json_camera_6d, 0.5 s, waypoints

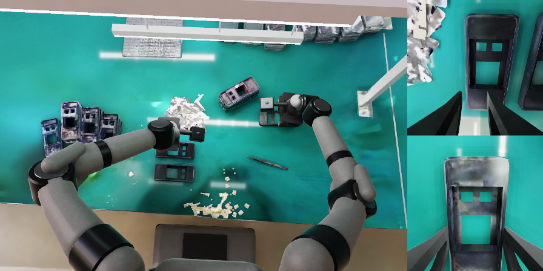R 263 -61 1231, -21 29 93, 5 -95 31, 54. L -106 19 1165, 0 29 96, -3 96 -29, 26. Camera 1169, 1 -31 -95
{"right": {"position": [0.263, -0.061, 1.231], "rotation": [-0.976, -0.109, -0.189, 0.046, -0.950, 0.308], "gripper": 0.054}, "left": {"position": [-0.106, 0.019, 1.165], "rotation": [0.999, 0.032, -0.013, -0.035, 0.958, -0.286], "gripper": 0.026}}

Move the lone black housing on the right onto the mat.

{"right": {"position": [0.264, -0.062, 1.231], "rotation": [-0.976, -0.118, -0.183, 0.057, -0.950, 0.308], "gripper": 0.047}, "left": {"position": [-0.094, -0.012, 1.165], "rotation": [0.987, -0.155, -0.029, 0.143, 0.955, -0.259], "gripper": 0.027}}
